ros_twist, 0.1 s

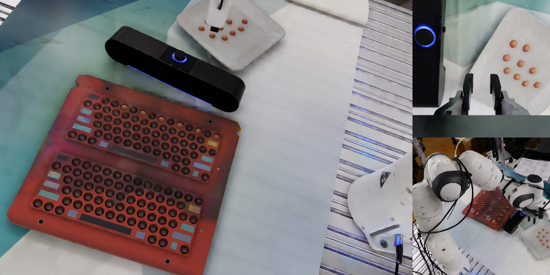R 458 -224 108, -1 0 -100, 9 -100 0, 24. Camera 385 415 733, 1 -50 -87, -93 -31 18

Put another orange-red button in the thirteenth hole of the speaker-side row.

twist: {linear: {x: -0.063, y: -0.127, z: -0.042}, angular: {x: 0.01, y: 0.00, z: 0.59}}
gripper: {position: 0.023}
